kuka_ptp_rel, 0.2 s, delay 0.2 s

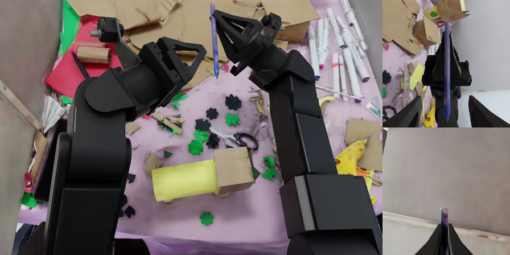R joints -48 -5 -3 -37 -109 6 61, 667 -24 229, 49 79 36, 0 42 -91, 6. L joints 35 1 -14 95 67 43 -54, 567 23 249, 65 -69 -33, 1 -42 91, 49. Camera 288 38 657, 38 -3 -92, -1 -100 3

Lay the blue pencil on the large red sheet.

R: PTP_REL {A1 0.12, A2 -0.01, A3 -0.03, A4 -0.39, A5 -0.04, A6 -0.55, A7 -0.21}
R: GRIP(4.1)
L: PTP_REL {A1 0.13, A2 0.12, A3 -0.17, A4 -0.51, A5 0.03, A6 -0.10, A7 0.17}
L: GRIP(49.2)
